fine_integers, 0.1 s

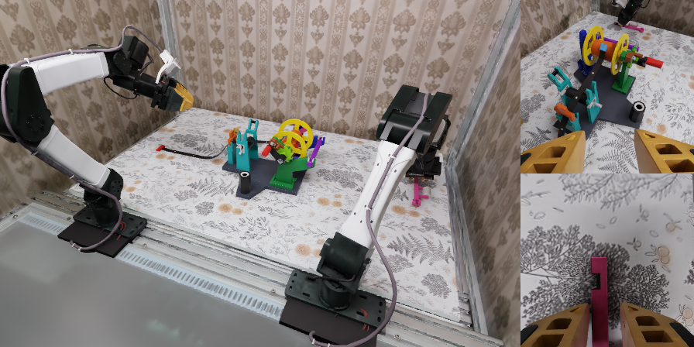R 518 -469 23, 48 -13 -87, -1 -99 15, 21. L 261 184 273, 42 -80 -43, -87 -48 4, 35. Camera -405 -304 598, 76 31 -58, 38 -92 0
51838,-46863,2344,29021,401,7389,2083,26109,18359,27263,19620,-11244,12031,3462

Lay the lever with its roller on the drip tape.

52123,-46736,1761,28971,449,7523,2164,26096,18359,27289,19612,-11258,12060,3520
